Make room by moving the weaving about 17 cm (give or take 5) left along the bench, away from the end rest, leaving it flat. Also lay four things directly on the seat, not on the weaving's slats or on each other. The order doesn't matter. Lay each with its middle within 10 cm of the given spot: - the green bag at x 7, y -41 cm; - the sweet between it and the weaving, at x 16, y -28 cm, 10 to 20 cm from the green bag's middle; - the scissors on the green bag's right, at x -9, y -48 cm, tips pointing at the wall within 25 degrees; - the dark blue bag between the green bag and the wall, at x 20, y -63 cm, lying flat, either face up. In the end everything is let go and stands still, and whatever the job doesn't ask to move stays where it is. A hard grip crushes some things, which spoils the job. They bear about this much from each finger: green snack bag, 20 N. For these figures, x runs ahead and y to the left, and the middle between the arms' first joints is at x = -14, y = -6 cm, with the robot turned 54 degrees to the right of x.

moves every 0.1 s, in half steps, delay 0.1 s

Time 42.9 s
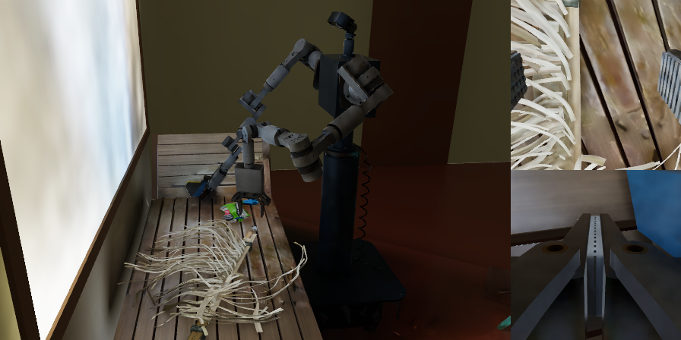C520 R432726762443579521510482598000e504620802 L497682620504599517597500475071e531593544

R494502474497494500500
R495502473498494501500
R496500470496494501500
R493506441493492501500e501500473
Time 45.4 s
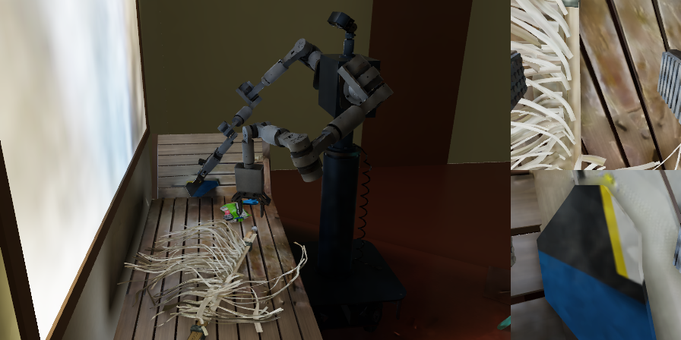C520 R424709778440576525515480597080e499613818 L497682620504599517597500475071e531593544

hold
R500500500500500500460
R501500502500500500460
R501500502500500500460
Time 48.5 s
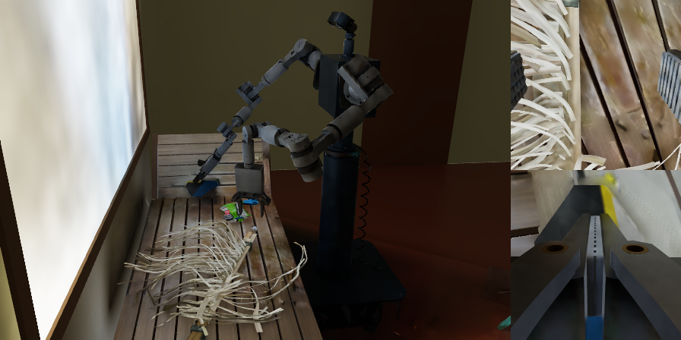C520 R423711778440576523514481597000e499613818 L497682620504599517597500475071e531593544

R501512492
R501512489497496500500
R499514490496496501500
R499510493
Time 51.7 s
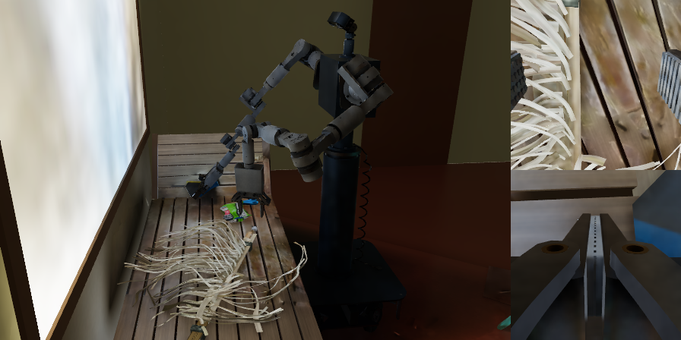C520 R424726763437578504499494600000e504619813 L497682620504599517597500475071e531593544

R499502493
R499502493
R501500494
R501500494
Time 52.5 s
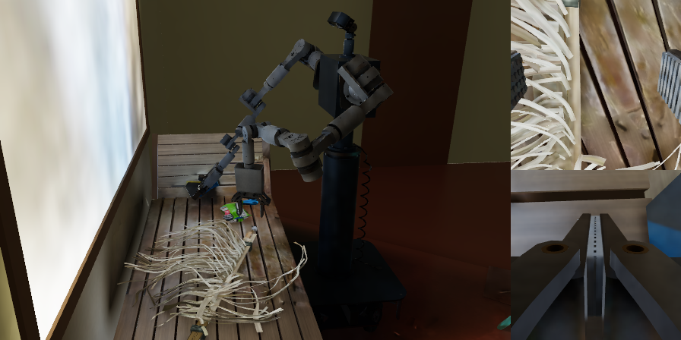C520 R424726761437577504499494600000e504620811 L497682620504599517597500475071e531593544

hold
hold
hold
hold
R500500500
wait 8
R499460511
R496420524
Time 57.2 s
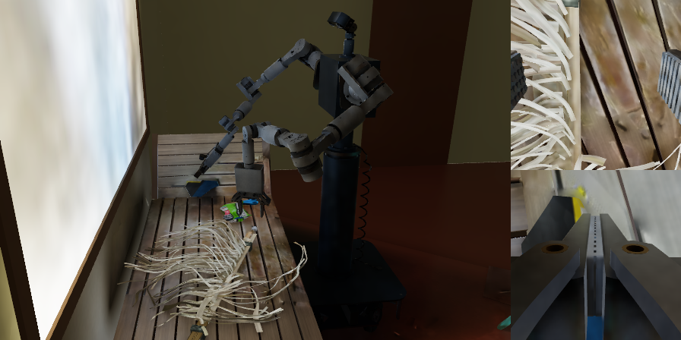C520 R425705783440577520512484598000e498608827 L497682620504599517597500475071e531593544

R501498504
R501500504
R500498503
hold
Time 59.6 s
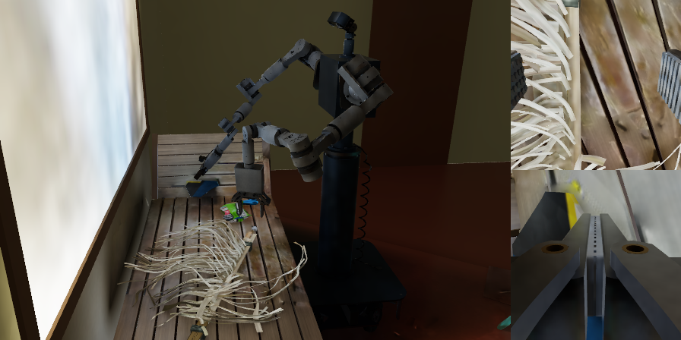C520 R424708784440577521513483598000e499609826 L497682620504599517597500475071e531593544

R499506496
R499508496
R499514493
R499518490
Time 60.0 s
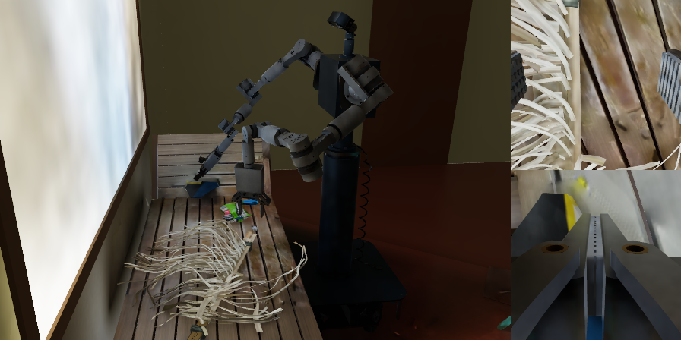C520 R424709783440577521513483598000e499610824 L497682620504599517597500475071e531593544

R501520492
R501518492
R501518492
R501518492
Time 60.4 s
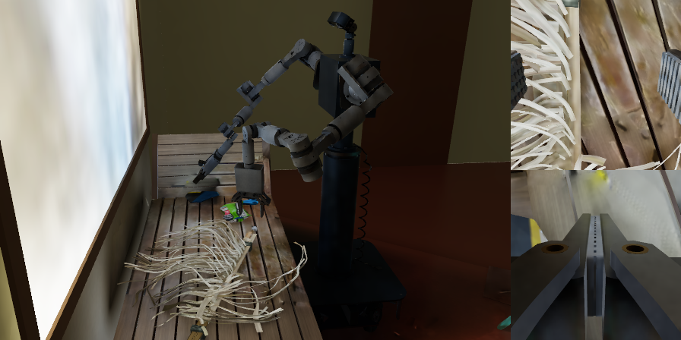C520 R423713780439576521513484598000e500613821 L497682620504599517597500475071e531593544

R499520490
R501518489
R504516492
R502516490
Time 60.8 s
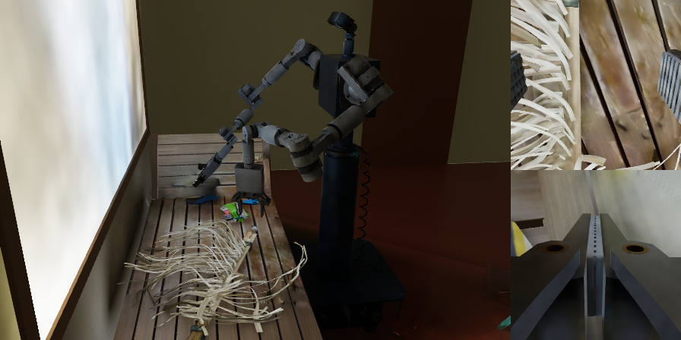C520 R423716777439576520512484598000e501615817 L497682620504599517597500475071e531593544

R501516489
R504516489
R502516490
R501518492
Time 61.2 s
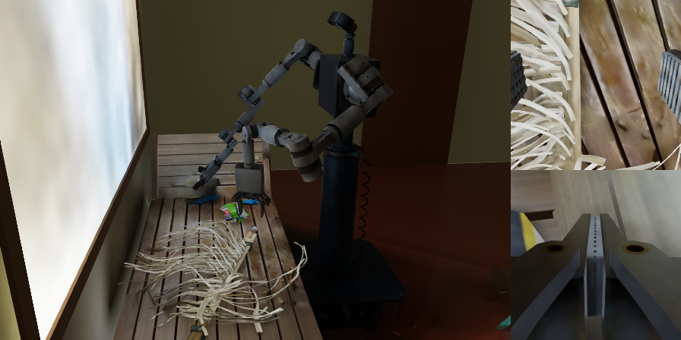C520 R423720775439576520512484598000e501617814 L497682620504599517597500475071e531593544

R502520490
R502516490
R502516490
R502516490
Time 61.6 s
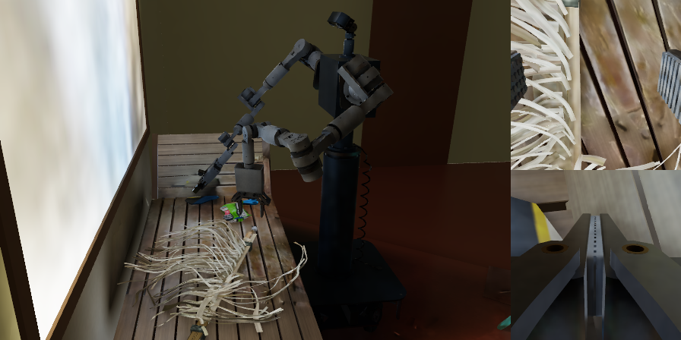C520 R423723772439576520512484598000e502618810 L497682620504599517597500475071e531593544

R500500500
R500500500
hold
R502504499
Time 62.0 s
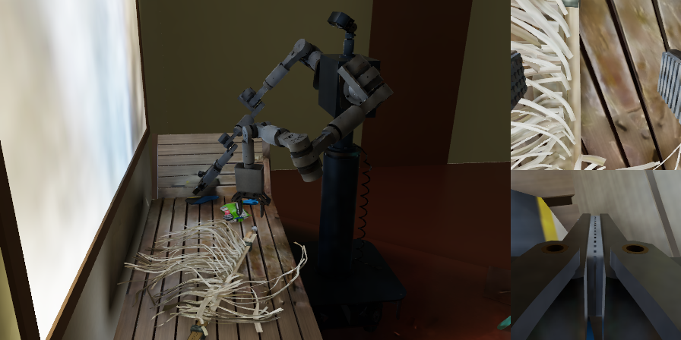C520 R423724772439577520512484598000e502619809 L497682620504599517597500475071e531593544

hold
hold
R505494496
R508488494
R508488491
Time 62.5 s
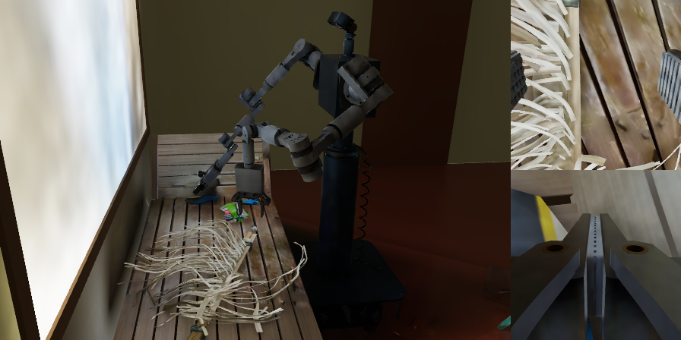C520 R424723772439577521513483598000e502619809 L497682620504599517597500475071e531593544

R507490489
R504494492
R504500492497496500500
R507504486496494501500
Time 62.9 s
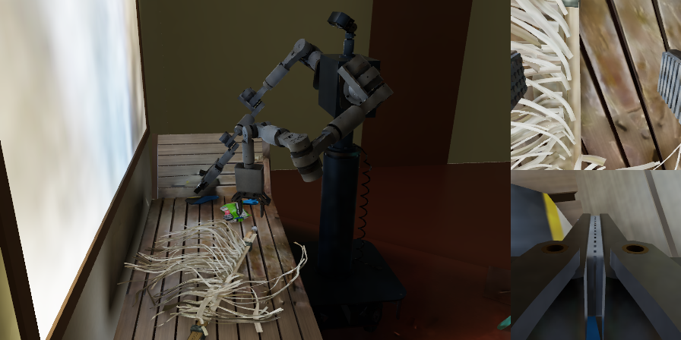C520 R425721770439577520512484598000e502619810 L497682620504599517597500475071e531593544

R508504485496494501500
R508506485496494498500
R508506485496494498500
R508504485496496501500
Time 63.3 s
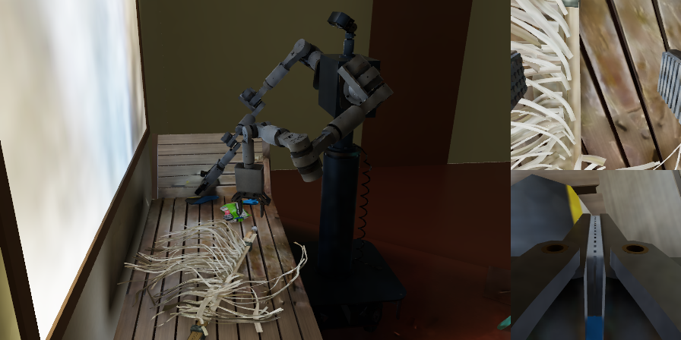C520 R427722767438577515508487599000e503619811 L497682620504599517597500475071e531593544

R508504485494496499500
R507506489
R505502491497496500500
R507504484496494501500
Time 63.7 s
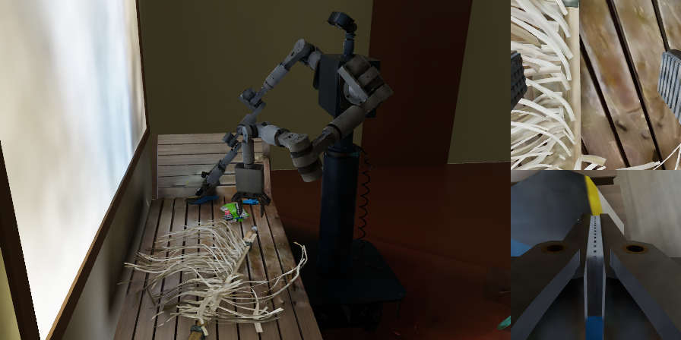C520 R428723764438578511505490599000e503619813 L497682620504599517597500475071e531593544

R509504482496492501500
R508506485494494499500
R508504485494494499500
R510504487497494500500
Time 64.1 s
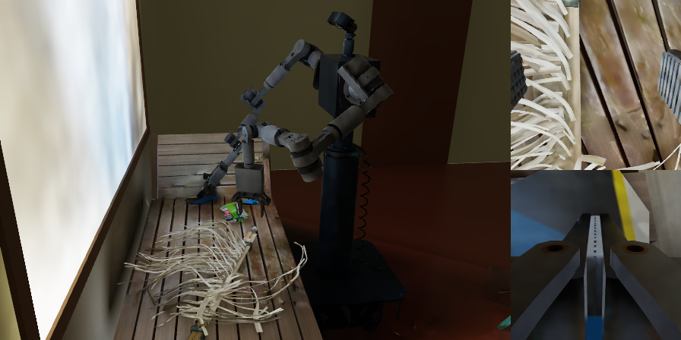C520 R430724761438578505500494600000e504619814 L497682620504599517597500475071e531593544

R510504484496494498500
R505504488
R500504497
hold
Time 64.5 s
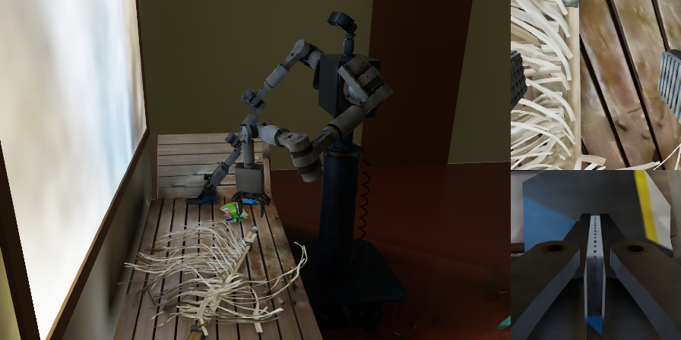C520 R431724758438579501497497600000e504620815 L497682620504599517597500475071e531593544

R498502501
R498502501
R495504494498498501500
R492504484498496501500
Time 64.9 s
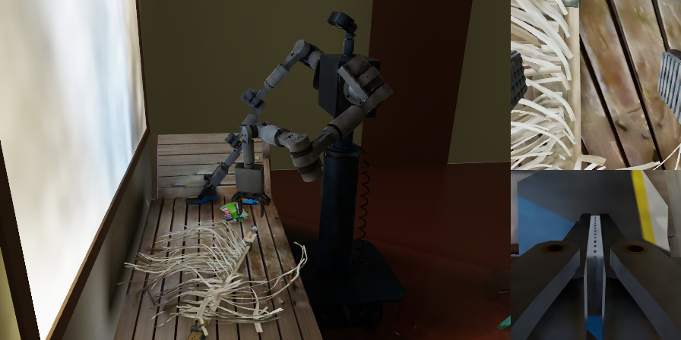C520 R431725758438579501497497600000e504620815 L497682620504599517597500475071e531593544

R490502482498496501500
R490500482498496501500
R493500482498496501500
R492502481498496501500
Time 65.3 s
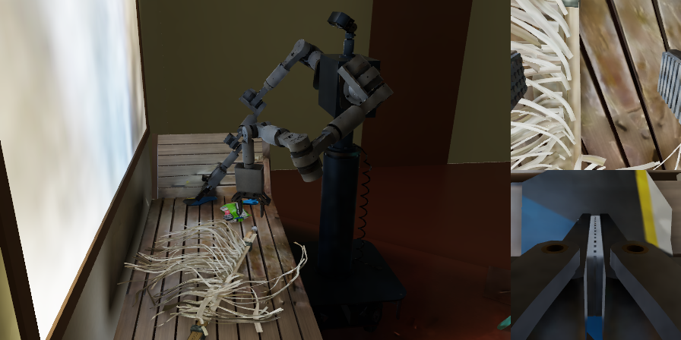C520 R428725755437578498493498600000e504620813 L497682620504599517597500475071e531593544

R490502482498496501500
R492500484498496501500
R493500482497496500500
R494502484
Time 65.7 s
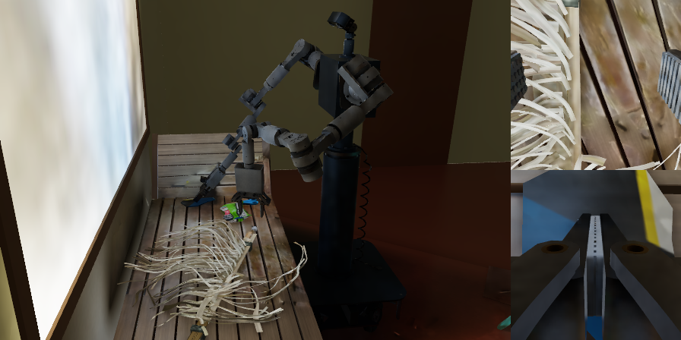C520 R426725751437577495490499599000e504620810 L497682620504599517597500475071e531593544

R496500485500498500500
R497500481501496502500
R499500480
R501500479498496501500
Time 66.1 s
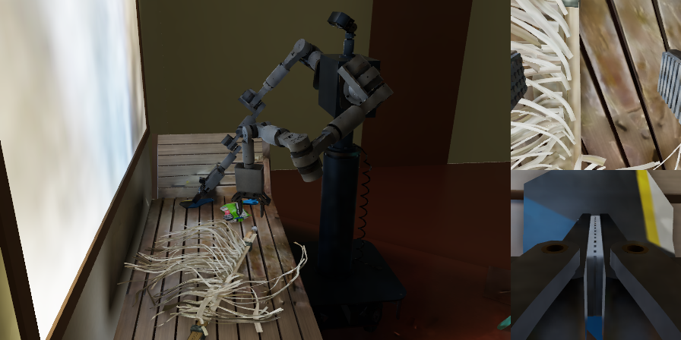C520 R425725748436577494489499599000e503620808 L497682620504599517597500475071e531593544

R501500479
R500502482498498501500
R499502480500496503500
R499502480
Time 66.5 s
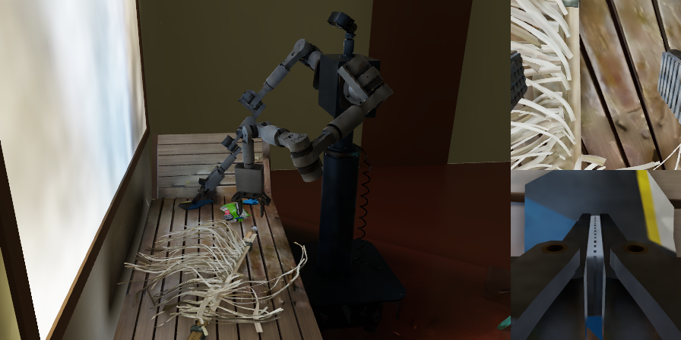C520 R425725744436576492486499599000e503620806 L497682620504599517597500475071e531593544

R500500482
R502500480500496500500
R500500482
R499500480498496501500
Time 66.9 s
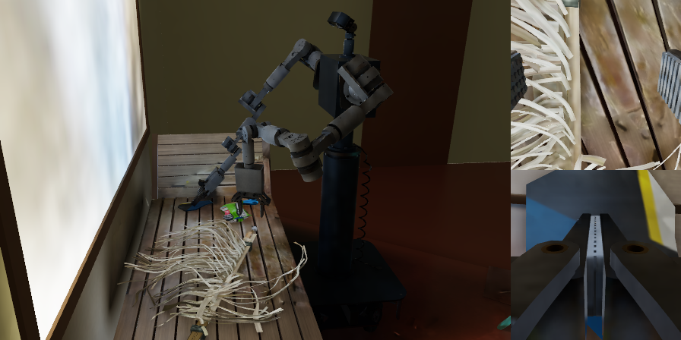C520 R425725740435576490484499599000e504620803 L497682620504599517597500475071e531593544

R499500480
R499502480500498503500
R499502480
R502502480500496500500
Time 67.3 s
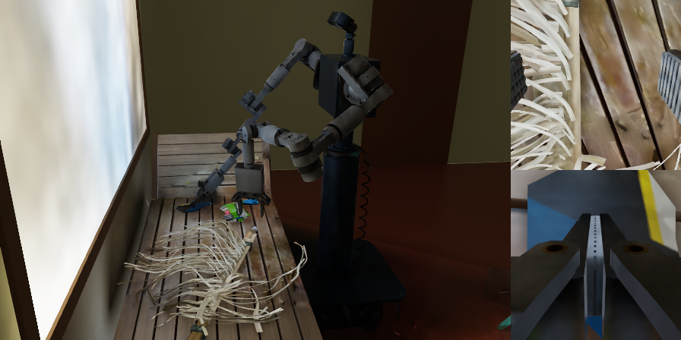C520 R424725736434574489482499598000e504621800 L497682620504599517597500475071e531593544

R501500479
R500500482498498501500
R499500480498496501500
R500500482
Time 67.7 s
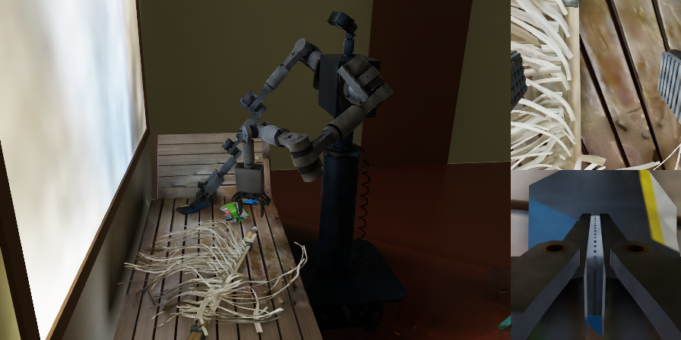C520 R424725732434574487480499598000e504621797 L497682620504599517597500475071e531593544

R499500480500498503500
R499500480500496503500
R501502479
R499502480500498500500
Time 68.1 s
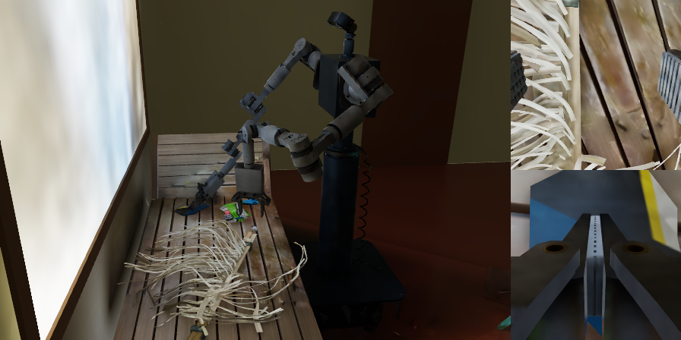C520 R424725728433573485478499597000e504621794 L497682620504599517597500475071e531593544

R501500479498496501500
R499500480
R500502484501498502500
R500500482501496502500
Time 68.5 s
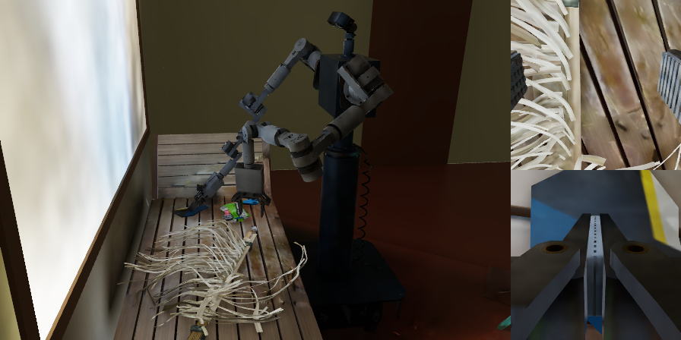C520 R424725724433572484475499597000e505621791 L497682620504599517597500475071e531593544

R501500479
R499500480498498501500
R499500480498496501500
R500502482
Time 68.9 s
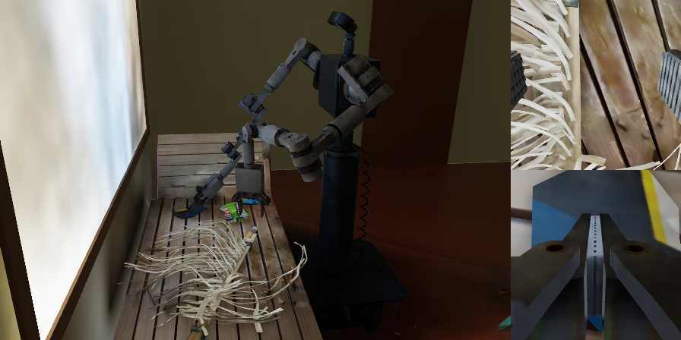C520 R423725720433572481473500596000e505621787 L497682620504599517597500475071e531593544

R499500480500498503500
R499500480500496503500
R502502480
R500502482
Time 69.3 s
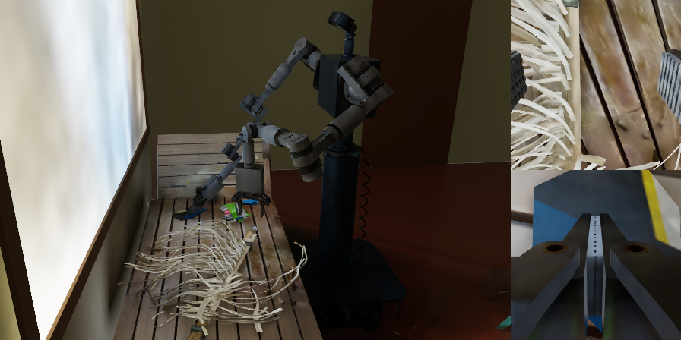C520 R423725716432571480471499596000e506621784 L497682620504599517597500475071e531593544

R500500482500496500500
R499500480
R500500482500498503500
R501500479500496503500
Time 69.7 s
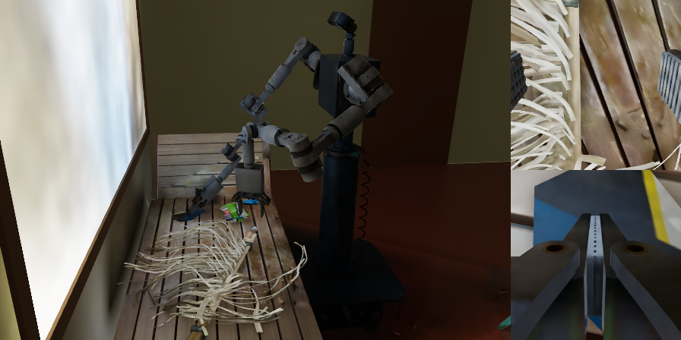C520 R423725712432570479469499595000e506620780 L497682620504599517597500475071e531593544

R501502479
R499500480498498501500
R499500480500496503500
R500502482
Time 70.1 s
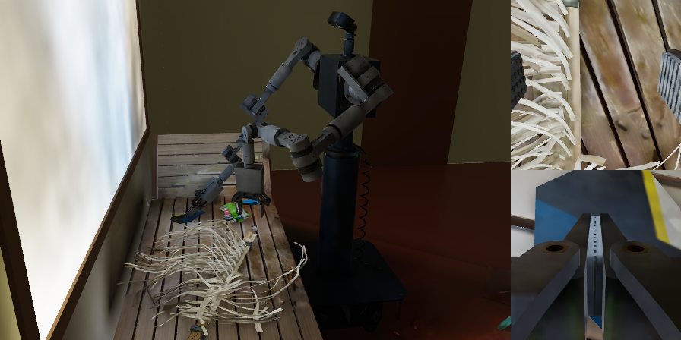C520 R422725708432569477466499594000e507620776 L497682620504599517597500475071e531593544

R500500482
R507492489
R510486497
R508486501
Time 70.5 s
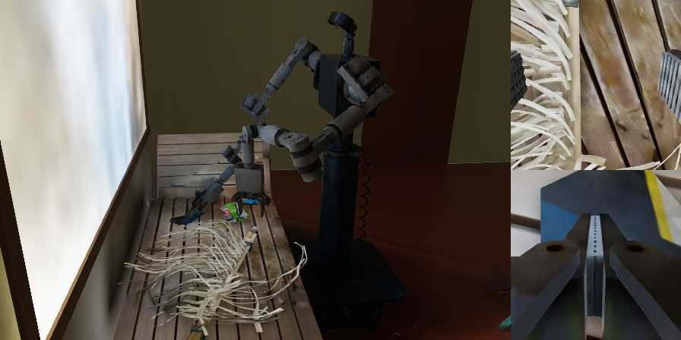C520 R424723704432569476466500594000e507619774 L497682620504599517597500475071e531593544

R505488503
R507486499
R508486501
R506490501
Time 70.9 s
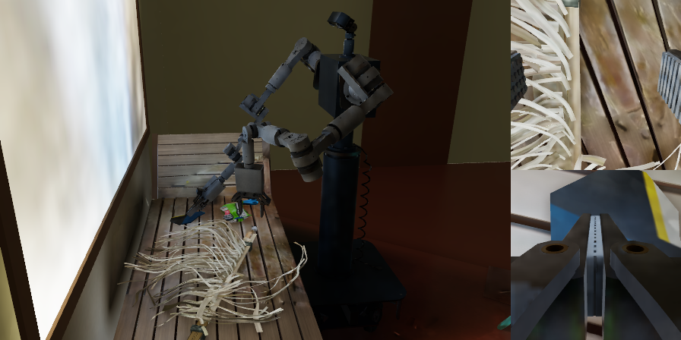C520 R425721705432569476466499594000e506620778 L497682620504599517597500475071e531593544

R503490503500498500540
R505486503500498500540
R507486505500500500540
R507486505500500500540
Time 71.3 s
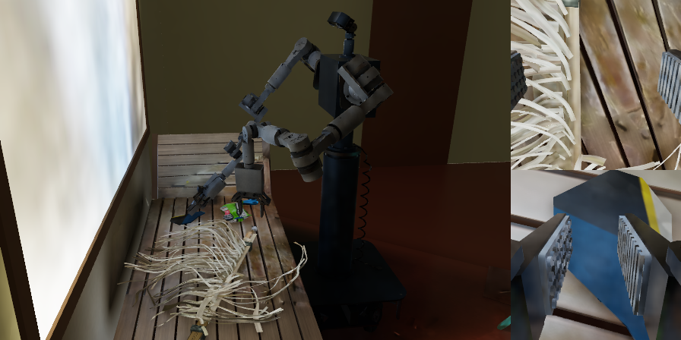C520 R426718705432569476466499594033e505620782 L497682620504599517597500475071e531593544

R507484505500500500540
R507484505500500500531
R507484505500500500515
R507484505
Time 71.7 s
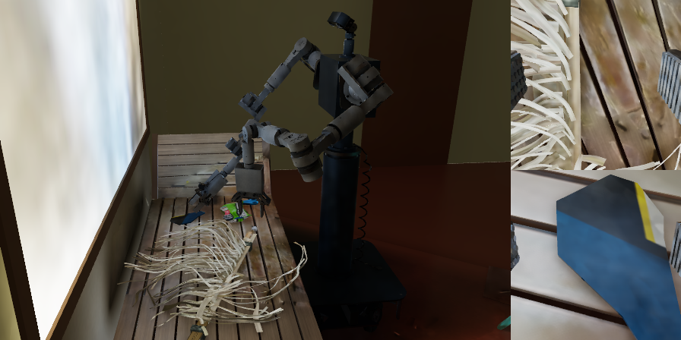C520 R428714706432569476466499594080e504619786 L497682620504599517597500475071e531593544

R507484505
R507484505
R507486505
R504492502
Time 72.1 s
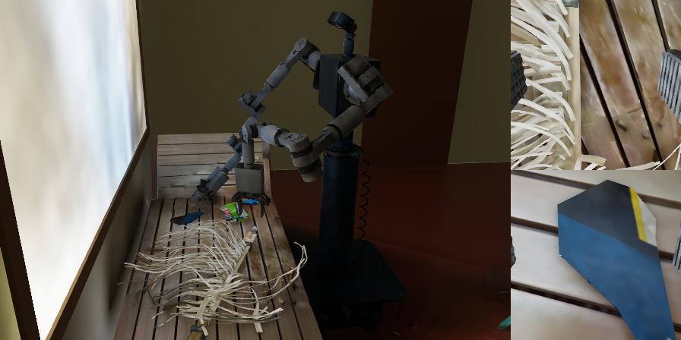C520 R429711707432569476466499594080e503619789 L497682620504599517597500475071e531593544

R500500500
hold
hold
hold
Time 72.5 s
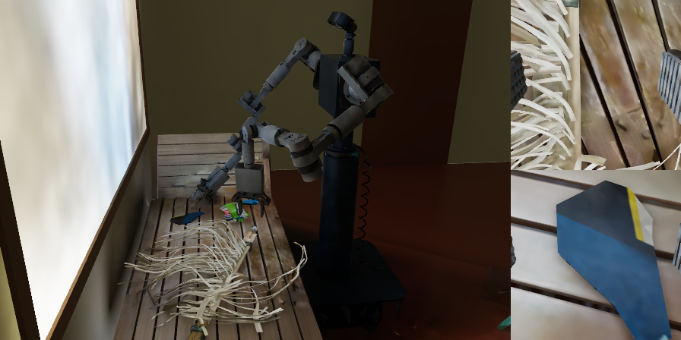C520 R429711708432569476466499594080e503619790 L497682620504599517597500475071e531593544

hold
hold
hold
hold
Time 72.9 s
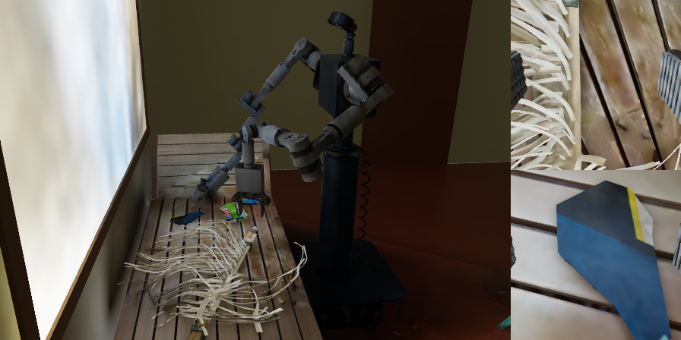C520 R429711708432569476466499594080e503619790 L497682620504599517597500475071e531593544

hold
hold
hold
hold
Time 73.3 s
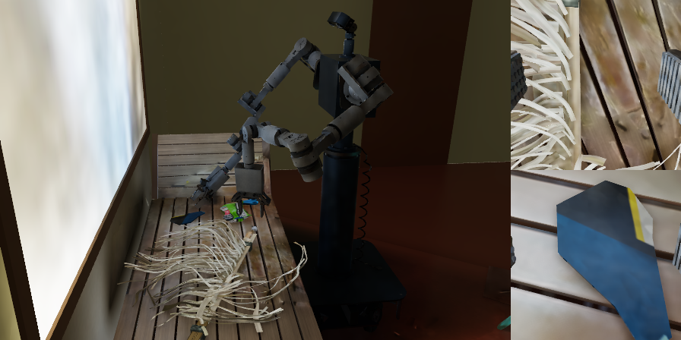C520 R429711708432569476466499594080e503619790 L497682620504599517597500475071e531593544

hold
hold
hold
hold
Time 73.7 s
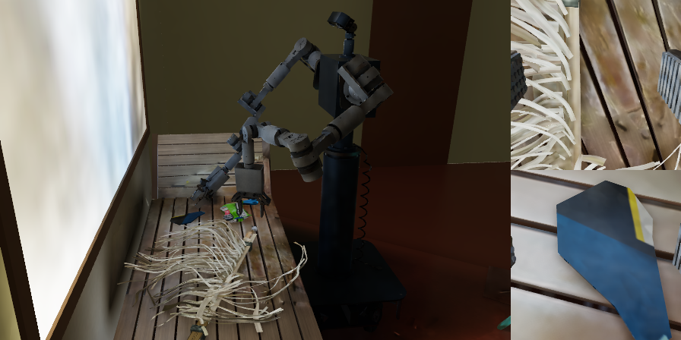C520 R429711708432569476466499594080e503619790 L497682620504599517597500475071e531593544

done
